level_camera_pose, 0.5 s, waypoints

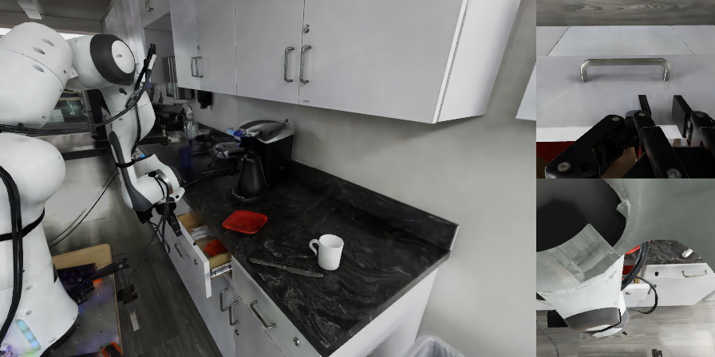R -360 602 914, 18 97 16, -57 -3 82, 28. Camera 545, 1 37 93, 100 -2 0
R410650479518597516443497582028

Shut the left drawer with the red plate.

R428651487530593521443500582028
